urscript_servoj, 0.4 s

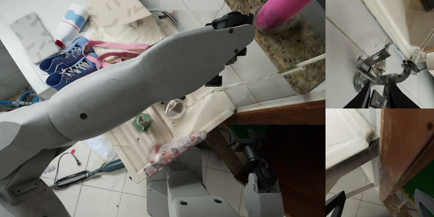R joints 39 -3 -4 138 -5 -48 -1, 360 -254 273, 78 -3 -62, -2 -100 2, 89. L joints 84 33 -80 -99 -29 -24 73, 638 -32 524, 41 -23 -88, 8 97 -22, 23. Camera 410 147 933, 11 -5 -99, -3 -100 4
servoj([0.6761, -0.0597, -0.0751, 2.4011, -0.0887, -0.8298, -0.0195]) # right
rq_move(2) # right
servoj([1.4600, 0.5722, -1.4033, -1.7355, -0.4994, -0.4107, 1.2699]) # left
rq_move(189) # left

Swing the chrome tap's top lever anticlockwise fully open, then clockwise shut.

servoj([1.4917, 0.6402, -1.4352, -1.7217, -0.6188, -0.7160, 1.1623]) # left
rq_move(190) # left
